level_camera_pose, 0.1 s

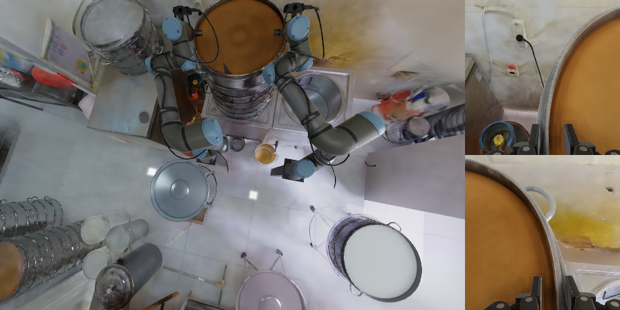R 217 740 773, 6 70 71, 100 0 -8, 25. L -289 738 818, 5 71 70, 100 0 -8, 26. Camera 1308, -9 99 14, 100 10 0
R554685443506570571600500492025 L428685455505571570600500492026

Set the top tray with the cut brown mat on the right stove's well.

R554685443506571571600500492000 L428684455505571571600500492000
